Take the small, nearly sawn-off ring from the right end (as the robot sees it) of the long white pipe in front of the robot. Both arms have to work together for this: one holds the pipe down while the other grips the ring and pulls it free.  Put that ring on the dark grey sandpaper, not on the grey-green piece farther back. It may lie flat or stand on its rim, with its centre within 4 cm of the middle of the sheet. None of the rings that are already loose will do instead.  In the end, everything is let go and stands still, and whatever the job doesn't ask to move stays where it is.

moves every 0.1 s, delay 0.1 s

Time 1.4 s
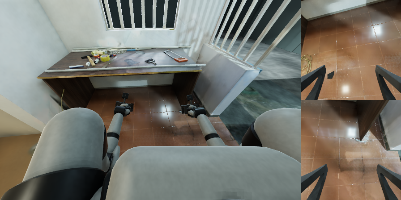C546 R580663385510568572598482504089e573606269 L446658388488564576598519499089e454606270

R500478500e500478500 L500480498e500478499
R501478500e500478500 L500480498e500478499
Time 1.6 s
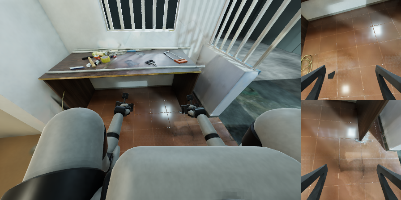C546 R580663385510568572598482504089e573606269 L446658388488564576598519499089e454606270

R501478500e500478500 L500480499e500478500
R500478500e500478500 L501480499e500478500
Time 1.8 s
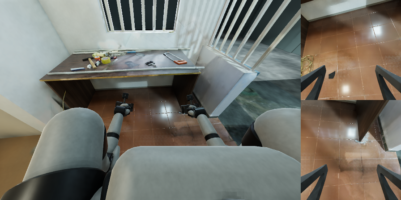C546 R580663385510568572598482504089e573606269 L446658388488564576598519499089e454606270

R500479499e500478500 L500480498e500479499
R500478499e500478500 L500480499e500478499
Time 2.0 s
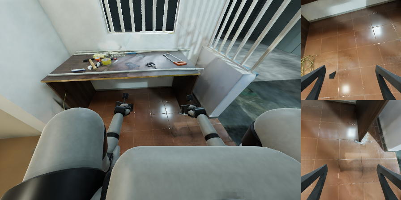C546 R580663385510568572598482504089e573606269 L446658388488564576598519499089e454606270

R500478500e500478500 L500481498e500478499
R500479500e500478500 L500480498e500478499
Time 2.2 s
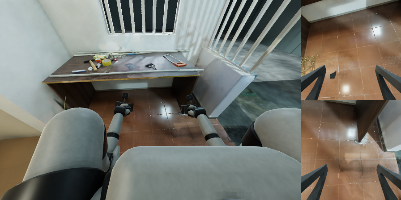C546 R580663385510568572598482504089e573607269 L446658388488564576598519499089e454606270

R500478500e500478500 L500480499e500479499
R500478500e500478500 L500480499e500478499
